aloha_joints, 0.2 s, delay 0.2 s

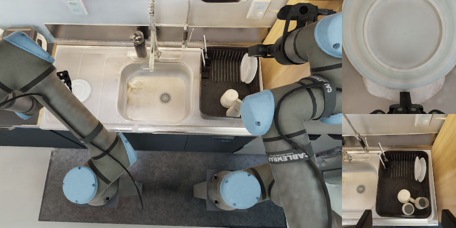R joints -73 -55 -112 -77 84 16, 380 -315 598, 46 1 -89, 0 -100 -1, 88. L joints -44 -138 -113 -16 96 -250, 467 576 13, -4 7 -100, -90 -43 0, 0. Camera -13 -42 1204, 31 2 -95, 3 -100 -1
[-0.775, -2.402, -1.979, -0.281, 1.671, -4.371, 0.00, -1.265, -0.967, -1.951, -1.352, 1.465, 0.276, 1.00]

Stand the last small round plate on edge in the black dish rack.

[-0.793, -2.402, -1.979, -0.280, 1.671, -4.370, 0.00, -1.265, -0.967, -1.951, -1.352, 1.465, 0.276, 1.00]
